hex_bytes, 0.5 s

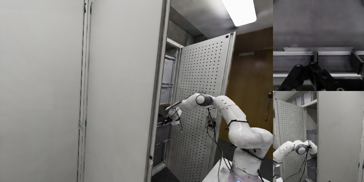R 425 535 1317, -37 79 49, -81 -2 -58, 63. Camera 832, 1 9 100, 100 -9 0

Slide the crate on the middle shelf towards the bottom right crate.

6817B595180177B7FD462
